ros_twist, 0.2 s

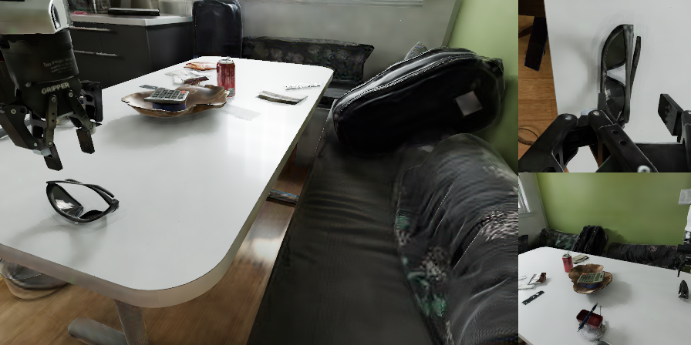R 391 -43 107, 0 0 -100, 94 35 0, 55. Camera 269 -507 322, 66 55 -51, 66 -75 4

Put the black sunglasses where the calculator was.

twist: {linear: {x: 0.000, y: 0.002, z: -0.089}, angular: {x: 0.00, y: -0.01, z: -0.02}}
gripper: {position: 0.050}
